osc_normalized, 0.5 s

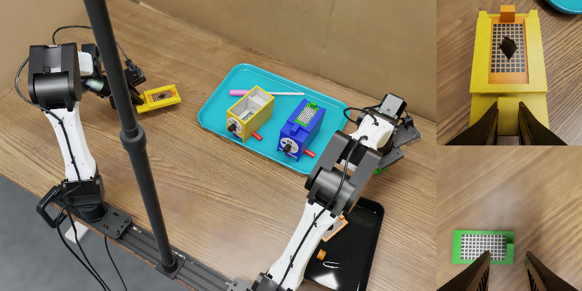R 517 -346 70, 38 -30 -88, -61 -79 1, 28. L 352 364 57, 51 -46 -73, -63 -78 6, 16. Camera -259 -285 1067, 48 29 -83, 51 -86 -1

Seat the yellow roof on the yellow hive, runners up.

[0.000, 0.000, 0.000, 0.000, 0.000, 0.000, 0.37, -0.239, -0.274, 0.093, -0.018, 0.034, -0.184, 1.00]
